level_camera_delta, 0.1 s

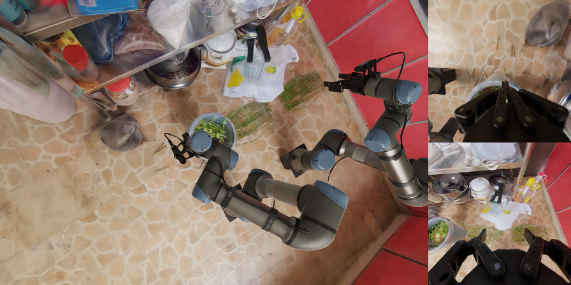R 740 822 366, -25 86 45, 88 1 47, 88. L 142 1069 72, 1 100 0, -57 1 82, 3. Camera 1404, 24 97 9, 97 -24 0

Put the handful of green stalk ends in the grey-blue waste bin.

L558513547500500500499
